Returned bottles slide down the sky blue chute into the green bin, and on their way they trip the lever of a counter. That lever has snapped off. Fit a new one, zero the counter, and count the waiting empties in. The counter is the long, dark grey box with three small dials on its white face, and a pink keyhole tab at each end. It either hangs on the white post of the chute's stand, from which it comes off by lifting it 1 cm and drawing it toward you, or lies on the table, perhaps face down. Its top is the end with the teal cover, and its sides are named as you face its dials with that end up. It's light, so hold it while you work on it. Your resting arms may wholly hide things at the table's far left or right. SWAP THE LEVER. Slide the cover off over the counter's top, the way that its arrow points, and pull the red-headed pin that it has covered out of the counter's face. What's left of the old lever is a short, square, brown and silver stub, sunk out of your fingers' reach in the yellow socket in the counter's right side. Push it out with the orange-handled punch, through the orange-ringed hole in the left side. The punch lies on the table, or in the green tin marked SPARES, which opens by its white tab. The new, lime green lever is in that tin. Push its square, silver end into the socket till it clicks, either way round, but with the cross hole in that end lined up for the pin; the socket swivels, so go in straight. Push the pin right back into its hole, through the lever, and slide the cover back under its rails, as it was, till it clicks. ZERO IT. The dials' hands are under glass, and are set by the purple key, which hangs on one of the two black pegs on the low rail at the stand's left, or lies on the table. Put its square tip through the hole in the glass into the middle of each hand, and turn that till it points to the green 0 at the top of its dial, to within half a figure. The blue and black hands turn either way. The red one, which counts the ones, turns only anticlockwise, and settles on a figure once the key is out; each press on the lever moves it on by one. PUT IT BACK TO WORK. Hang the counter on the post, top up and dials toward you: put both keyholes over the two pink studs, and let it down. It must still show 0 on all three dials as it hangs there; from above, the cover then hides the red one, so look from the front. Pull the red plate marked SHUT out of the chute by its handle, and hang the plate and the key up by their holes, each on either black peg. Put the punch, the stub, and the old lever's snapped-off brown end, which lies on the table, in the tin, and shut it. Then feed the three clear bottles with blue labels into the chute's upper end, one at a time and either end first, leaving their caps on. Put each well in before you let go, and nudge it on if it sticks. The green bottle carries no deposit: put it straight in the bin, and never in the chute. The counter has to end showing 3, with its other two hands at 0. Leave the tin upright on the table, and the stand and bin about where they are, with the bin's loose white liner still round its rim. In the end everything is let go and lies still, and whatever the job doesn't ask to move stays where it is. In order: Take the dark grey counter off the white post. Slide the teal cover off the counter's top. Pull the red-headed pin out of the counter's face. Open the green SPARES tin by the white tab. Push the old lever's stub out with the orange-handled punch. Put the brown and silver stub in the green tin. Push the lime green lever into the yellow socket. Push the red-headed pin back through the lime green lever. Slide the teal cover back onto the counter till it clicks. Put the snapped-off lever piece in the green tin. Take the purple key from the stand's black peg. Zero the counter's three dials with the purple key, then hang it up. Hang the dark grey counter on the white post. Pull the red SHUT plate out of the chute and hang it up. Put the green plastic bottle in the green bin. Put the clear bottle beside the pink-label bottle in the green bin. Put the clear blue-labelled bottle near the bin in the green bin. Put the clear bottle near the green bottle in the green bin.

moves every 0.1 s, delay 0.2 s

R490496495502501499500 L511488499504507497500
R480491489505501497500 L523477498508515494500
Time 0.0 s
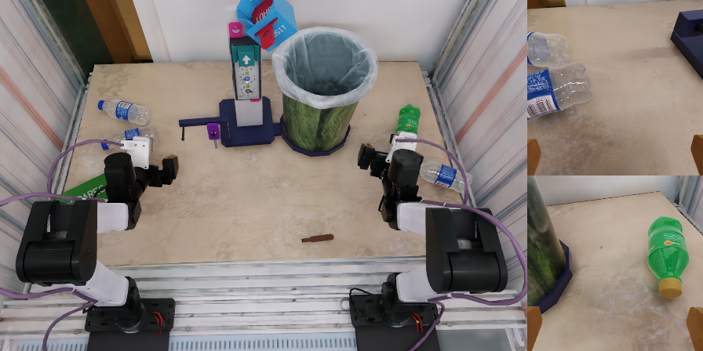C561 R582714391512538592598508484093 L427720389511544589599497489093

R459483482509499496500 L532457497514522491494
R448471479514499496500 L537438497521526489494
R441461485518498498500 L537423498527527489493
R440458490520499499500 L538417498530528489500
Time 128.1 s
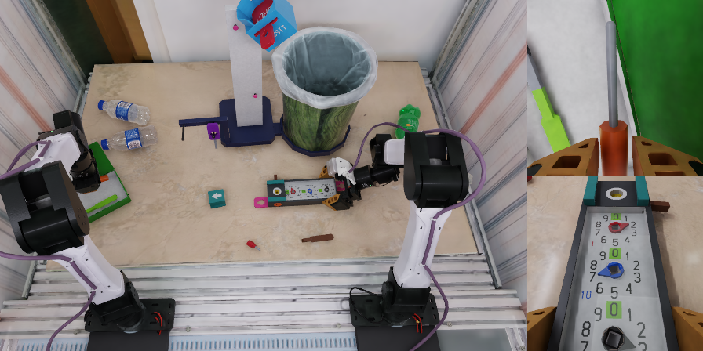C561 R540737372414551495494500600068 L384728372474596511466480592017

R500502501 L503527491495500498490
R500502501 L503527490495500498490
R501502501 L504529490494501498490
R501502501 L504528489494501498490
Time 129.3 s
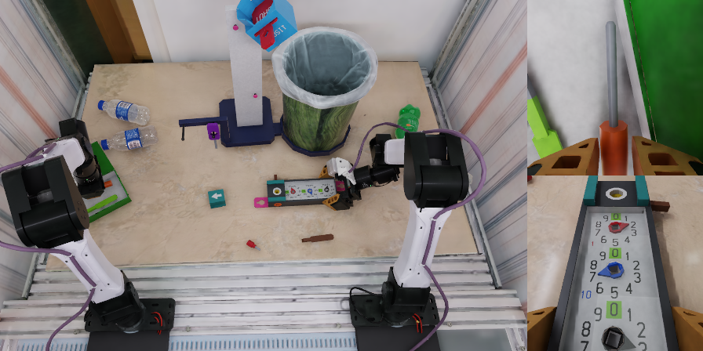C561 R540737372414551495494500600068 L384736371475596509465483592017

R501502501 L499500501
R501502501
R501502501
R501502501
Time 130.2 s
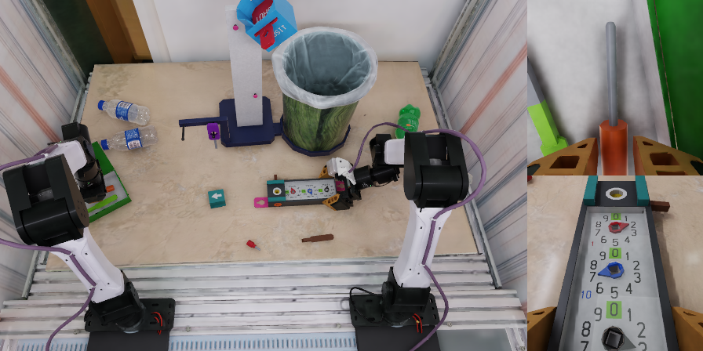C561 R540737372414551495494500600068 L385738369475597507466485593023

R501502501
R501502501
R501502501 L504488495498500499500
R500502501 L507476490495500499500
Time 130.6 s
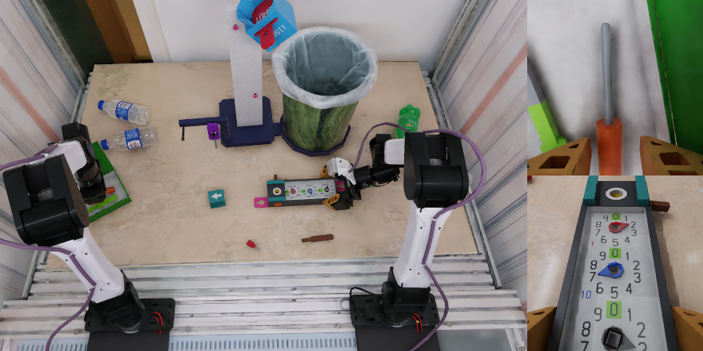C561 R540737372414551495494500600068 L385738369475597507466485593027

R501502501 L512466492496501499500
R501502501 L515457494497503499500
R501502501 L531457495495511499500
R500502501 L544461495492518497500
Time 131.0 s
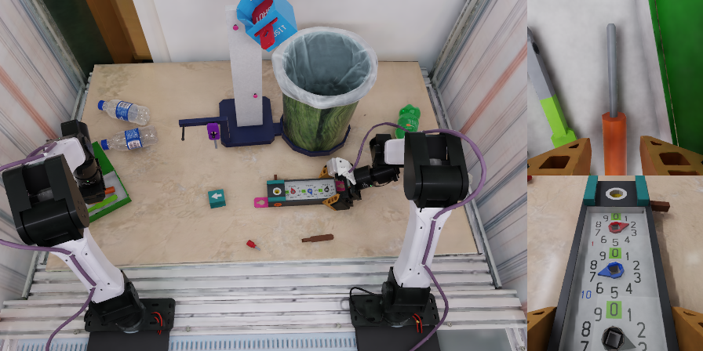C561 R540737372414551495494500600068 L386735369476597504466488593027

R500502501 L559465495489526497500
R501502501 L566466495488531496500
R501502501 L569464495489534496500
R501502501 L568463495490535496500
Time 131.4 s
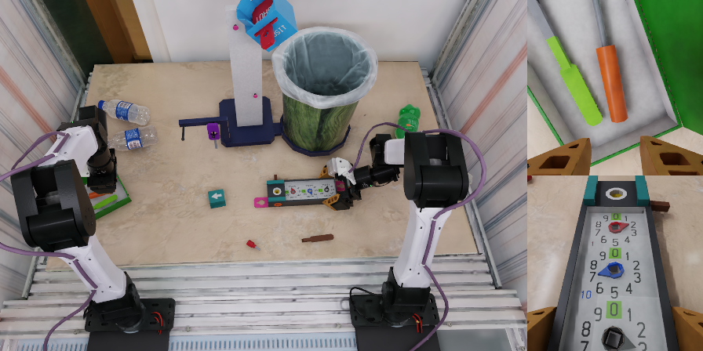C561 R540737372414551495494500600068 L400727371479598503486494599027

R500502501 L568464495490535497500
R501502501 L568466495491536498500
R501502501 L569471495491536498500
R501502501 L569479495490536499500
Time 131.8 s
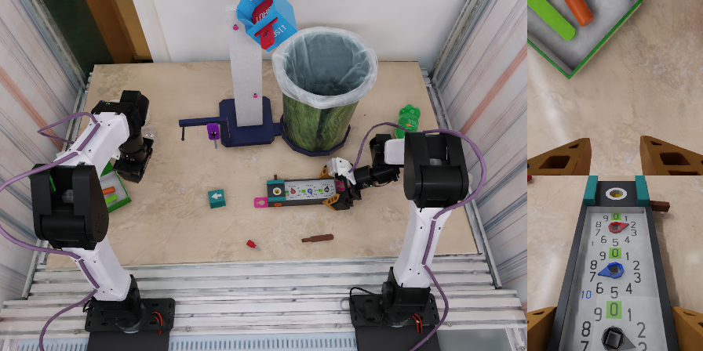C561 R540737372414551495494500600068 L423717375483598506524498597027

R500502501 L570486495490537500500
R500502501 L572488495491537500500
R501502501 L573491494492537500500
R501502501 L574494494493537500500
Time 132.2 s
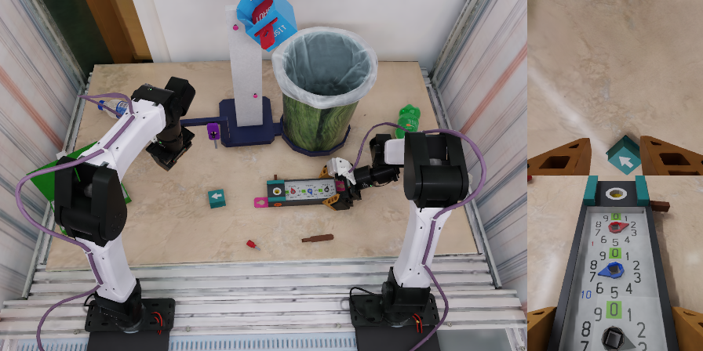C561 R540737372414551495494500600068 L447710379487599509560500580027

R501502501 L573502494493536500500
R500502501 L573508494494535500500
R501502501 L571517495494533501500
R501502501 L569523496495531501500
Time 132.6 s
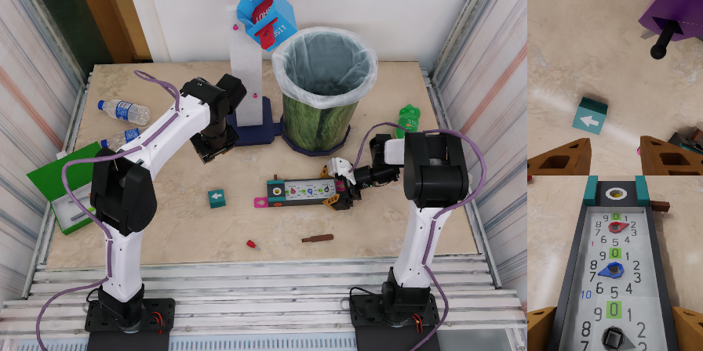C561 R540737372414551495494500600068 L474710381493599512586500551027

R501502501 L562530497496526500500
R500502501 L555534498496523500500
R500502501 L543532499497518500500
R501502501 L537529501498515499500
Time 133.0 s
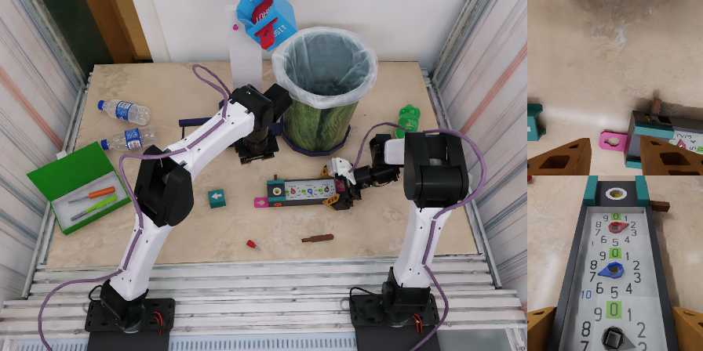C561 R540737372414551495494500600068 L497718383497599511598500522027

R501502501 L523524499498510499500
R501502501 L515519500499507499500
R500502501 L509510500500504499500
R500502501 L507505500
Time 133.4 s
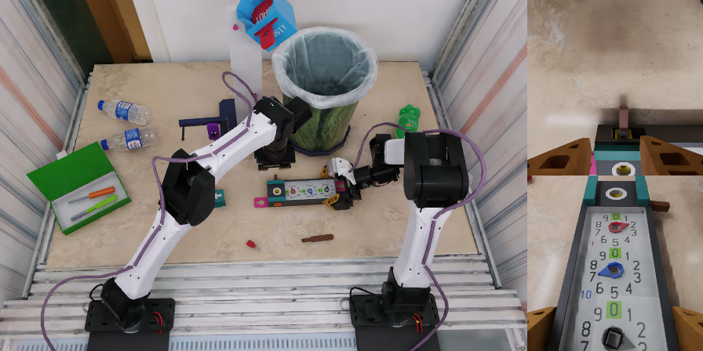C561 R540737372414551495494500600068 L507729383498600509600502508027

R501502501 L506504499
R501502501 L506504499
R501502501 L505504498
R500502501 L505504498
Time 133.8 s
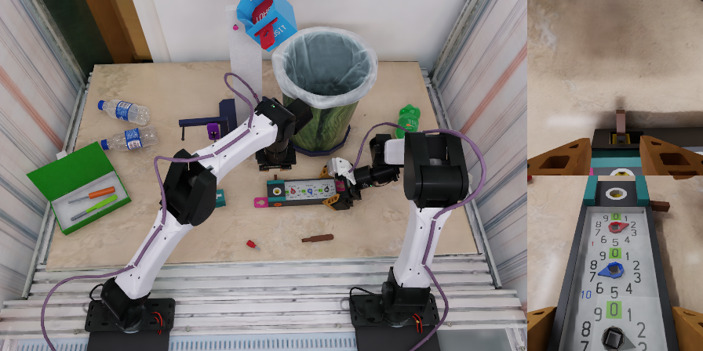C561 R540737372414551495494500600068 L508730384498600510600501506027

R501502501 L504503498
R501502501 L503502499
R501502501 L502500500
R500502501
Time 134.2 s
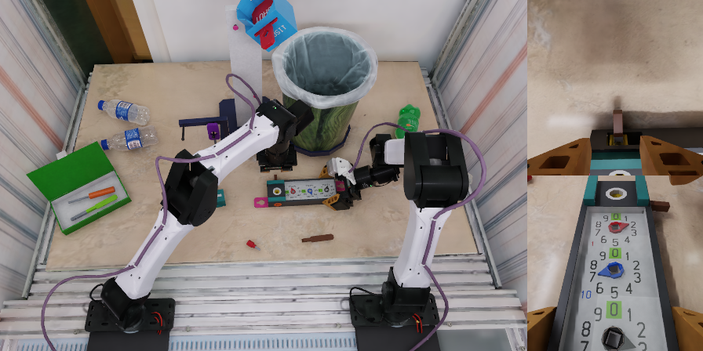C561 R540737372414551495494500600068 L508731383498600509600501505027

R500502501
R501502501
R501502501
R501502501
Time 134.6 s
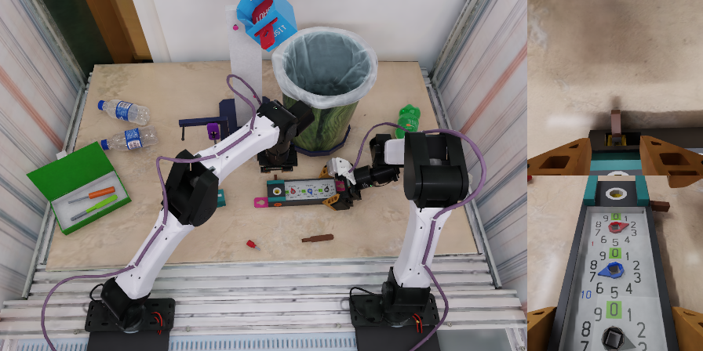C561 R540737372414551495494500600068 L509731383498600509600501505027

R500502501
R500502501 L500505501
R501502501 L500511501
R501502502 L500517501
R501502501 L498521499499499501500
R500502501 L496519498
R501502501 L496518498
R501502501 L496517498
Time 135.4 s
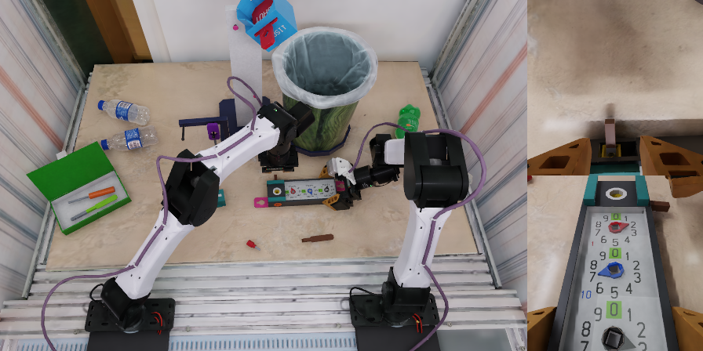C561 R540737372414551495494500600068 L510733384500599511600500505027

R501502501 L495517498
R500502501 L495518498
R500502501 L494518499498498502500
R501502501 L494518499498498502500
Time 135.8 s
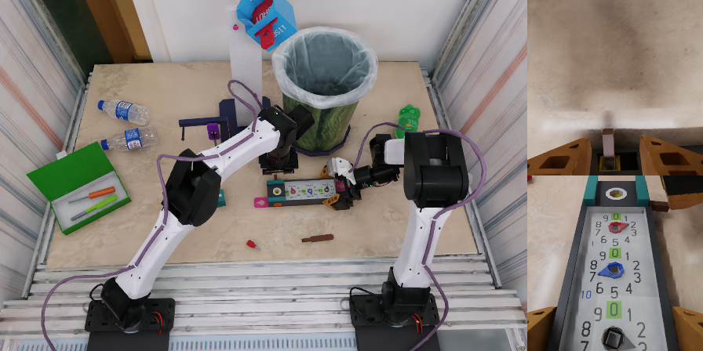C561 R540737372414551495494500600068 L510736384500599511600499505027

R501502501 L493515498498498502500
R501502501 L493511498
R500502501 L493509498
R501502501 L493507498
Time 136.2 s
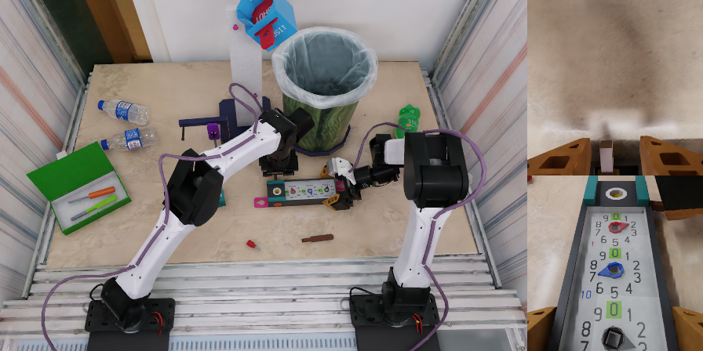C561 R540737372414551495494500600068 L510739384500599511600500505027

R501502501 L493507497
R501502501 L493507497
R500502501 L494506497
R500502501 L496503499
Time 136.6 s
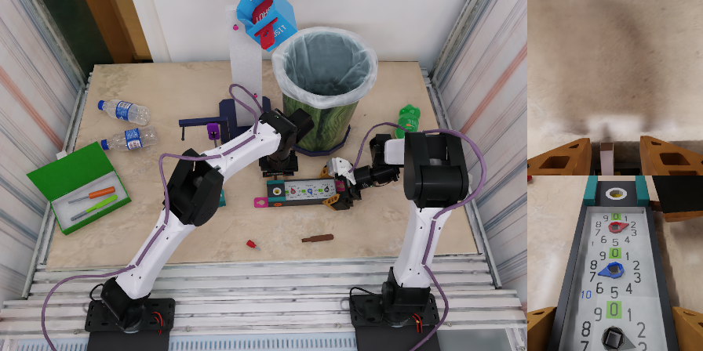C561 R540737372414551495494500600068 L510740384499599510600500505027

R501502501
R501502501
R501502501
R500502501
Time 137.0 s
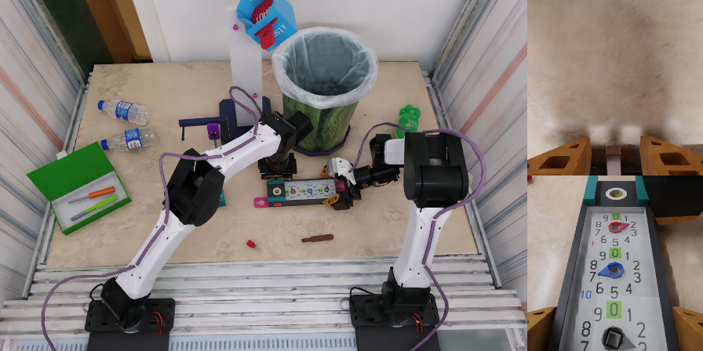C561 R540737372414551495494500600068 L509741383498600509600501505027

R500502501
R501502501 L500498501
R501502501 L500498501
R501502501 L500498501
R500502501 L500498501
